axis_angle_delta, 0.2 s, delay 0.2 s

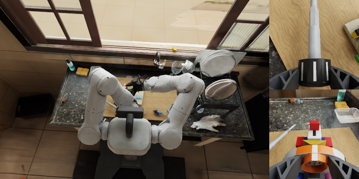R 389 60 153, 11 86 -50, 99 -13 0, 34. L 239 107 71, 22 35 -91, 86 -52 1, 40. Camera -178 -25 1209, 47 2 -88, 6 -100 1

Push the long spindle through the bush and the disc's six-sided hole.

right rotation: -0.83 -0.11 -0.55 0.1; gripper: 0.0
left position: 0.7 1.1 2.4; rotation: -0.44 -0.32 0.84 3.2; gripper: 0.0
